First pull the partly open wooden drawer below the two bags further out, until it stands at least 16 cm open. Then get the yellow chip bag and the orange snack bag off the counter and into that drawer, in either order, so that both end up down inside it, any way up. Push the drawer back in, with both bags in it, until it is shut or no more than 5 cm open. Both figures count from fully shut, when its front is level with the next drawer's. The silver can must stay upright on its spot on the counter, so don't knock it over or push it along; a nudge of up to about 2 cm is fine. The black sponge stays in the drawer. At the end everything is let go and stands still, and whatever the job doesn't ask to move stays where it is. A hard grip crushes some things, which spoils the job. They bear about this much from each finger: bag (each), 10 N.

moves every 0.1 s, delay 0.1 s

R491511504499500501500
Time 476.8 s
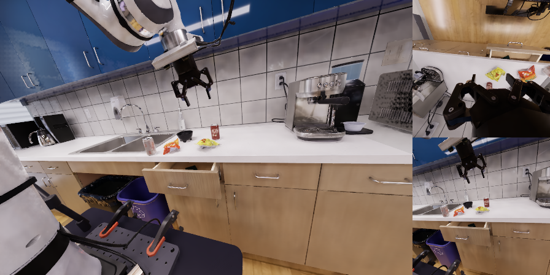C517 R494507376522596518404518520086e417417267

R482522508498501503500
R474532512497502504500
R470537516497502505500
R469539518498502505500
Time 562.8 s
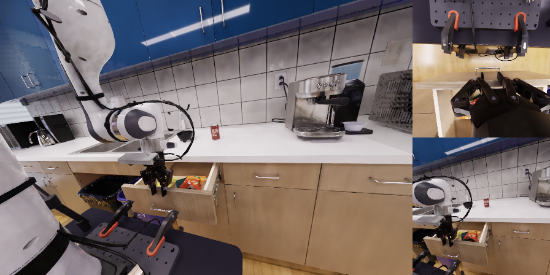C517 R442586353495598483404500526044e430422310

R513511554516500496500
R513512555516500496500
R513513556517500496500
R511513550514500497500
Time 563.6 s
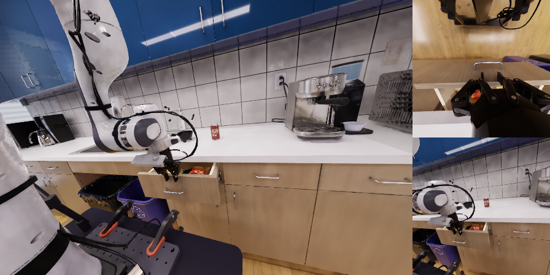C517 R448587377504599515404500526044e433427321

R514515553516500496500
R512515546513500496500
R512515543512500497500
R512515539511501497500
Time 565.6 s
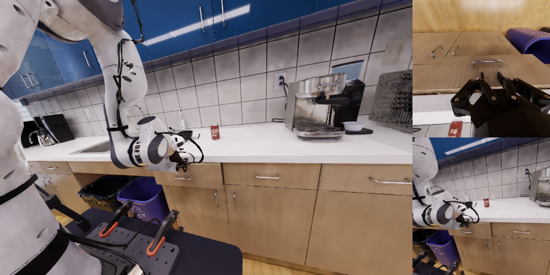C517 R454592400510590543404499526044e434442339

R504504505
R503503503
R501501501
hold
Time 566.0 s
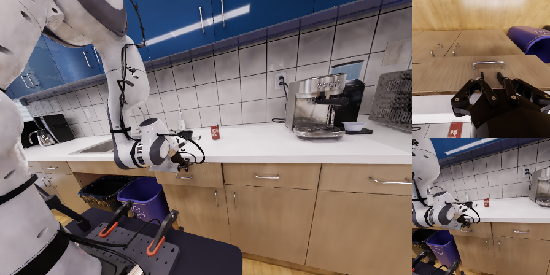C517 R456593402512589544404500526044e434443341

hold
R498499499
R498499499
R496492490496500501500
R493486480492500502500
R490472468486500504500
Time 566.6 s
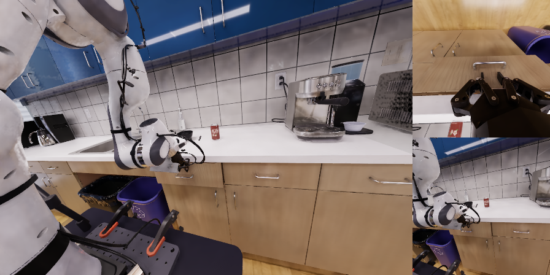C517 R455593402512590543404500526044e434441339

R488459458482500505500
R488441456482500505500
R490429457484500505500
R494425459486500504500
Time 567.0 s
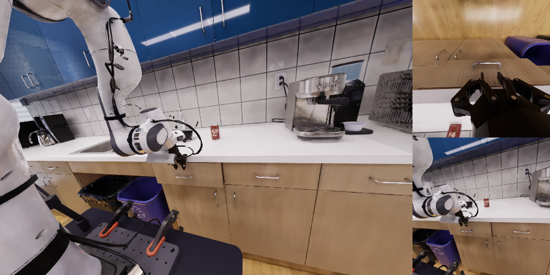C517 R452585398508595531404499527044e433432328

R498428459487499502500
R502441460489499500500
R500455462490499500500
R499474467492500500500
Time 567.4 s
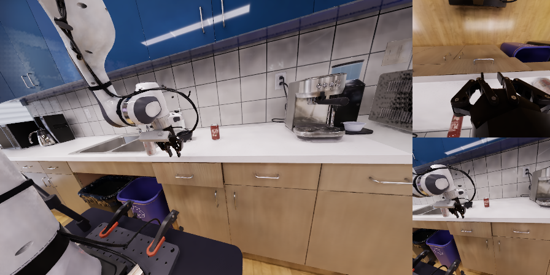C517 R451562393504597522404498526044e427420305

R500488472494500500500
R501498475495500499500
R501503477495500500500
R501504479495501500500
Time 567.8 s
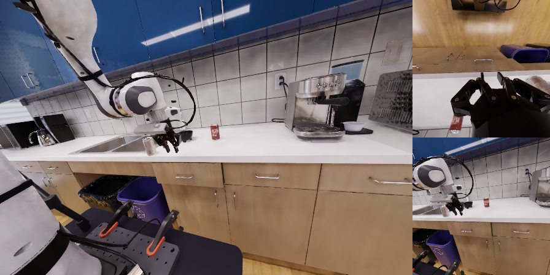C517 R451559391504598521403498526044e423418299

R502503481495501500500
R502501484497501499500
R502498489
R501498494
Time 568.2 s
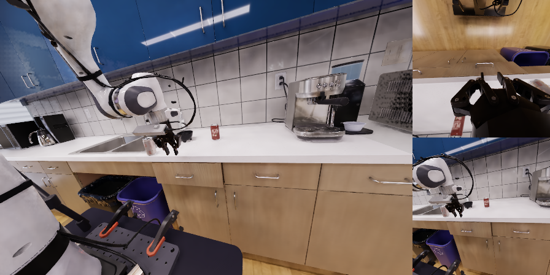C517 R451560387504598517404499527044e422417298

R501498497
hold
hold
R500501502
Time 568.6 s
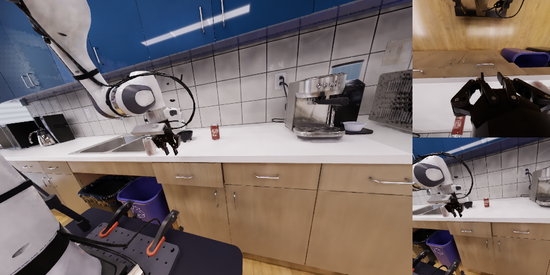C517 R451559386505598517403500526044e421417296

R500501502
R499501502
R500501502
R500501502
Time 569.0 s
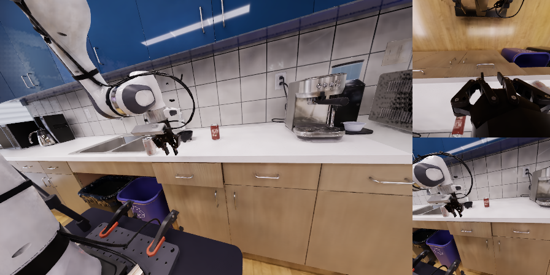C517 R451559386505598517404500527044e421417296

R500501502
R500501502
R500501502
R500501502
R500501502
R500501502
R500501502
R500501502
R500501502
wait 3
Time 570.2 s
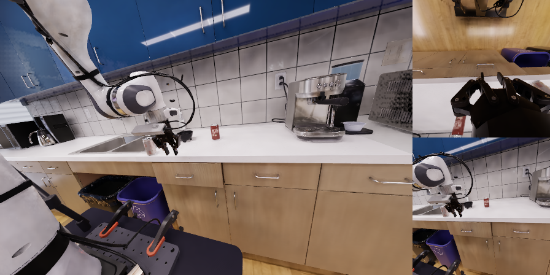C517 R451560386504598517404500527044e422417297

hold
hold
hold
hold
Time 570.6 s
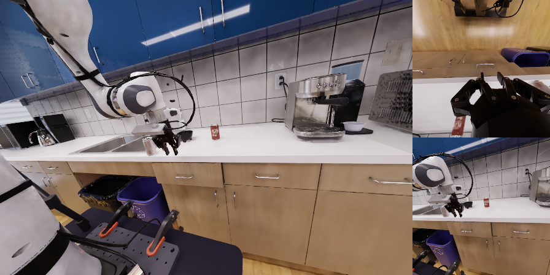C517 R451560386504598517404500527044e422417297

hold
hold
hold
hold
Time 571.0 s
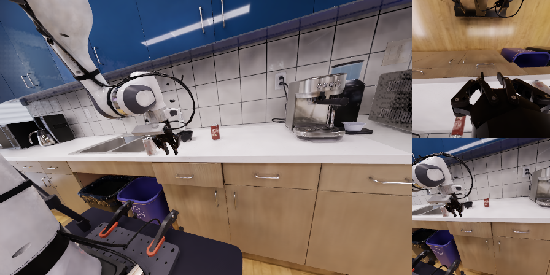C517 R451560386504598517404500527044e422417297

done
